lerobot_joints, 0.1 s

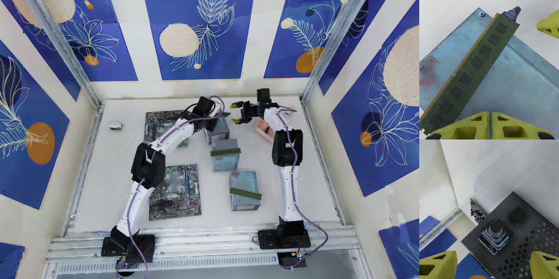R joints 3 148 125 -31 -49 78, 596 -152 77, 34 78 -53, -69 -17 -70, 51. L joints -33 137 122 -34 0 1, 521 -40 116, 54 -35 -76, -56 -83 -1, 0. Camera -131 5 1002, 53 -3 -85, -4 -100 1
{"right_j1.pos": 2.8, "right_j2.pos": 147.6, "right_j3.pos": 124.9, "right_j4.pos": -31.1, "right_j5.pos": -49.2, "right_j6.pos": 78.1, "right_grip.pos": 55, "left_j1.pos": -33.4, "left_j2.pos": 137.2, "left_j3.pos": 122.3, "left_j4.pos": -34.2, "left_j5.pos": 0.3, "left_j6.pos": 1.2, "left_grip.pos": 0}

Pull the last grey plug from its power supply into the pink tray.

{"right_j1.pos": 2.9, "right_j2.pos": 147.7, "right_j3.pos": 125.5, "right_j4.pos": -31.4, "right_j5.pos": -49.1, "right_j6.pos": 77.7, "right_grip.pos": 55, "left_j1.pos": -33.6, "left_j2.pos": 137.0, "left_j3.pos": 122.4, "left_j4.pos": -34.3, "left_j5.pos": 0.2, "left_j6.pos": 1.0, "left_grip.pos": 0}
